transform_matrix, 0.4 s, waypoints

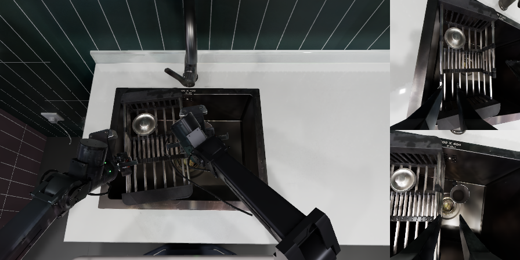R 418 -27 34, 52 7 -85, 15 -99 1, 35. L 335 181 53, 49 -19 -85, 13 -95 29, 27. Camera 152 -36 758, 37 2 -93, 1 -100 -1
right matrix: 0.842 0.152 0.518 0.418 0.136 -0.988 0.069 -0.027 0.523 0.012 -0.852 0.034; gripper: 0.035
left matrix: 0.864 0.126 0.487 0.335 0.248 -0.949 -0.195 0.181 0.438 0.289 -0.851 0.053; gripper: 0.027

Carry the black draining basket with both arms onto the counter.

right matrix: 0.844 0.140 0.518 0.414 0.127 -0.990 0.061 0.007 0.521 0.014 -0.853 0.027; gripper: 0.036
left matrix: 0.907 0.142 0.398 0.286 0.201 -0.974 -0.109 0.201 0.371 0.179 -0.911 0.029
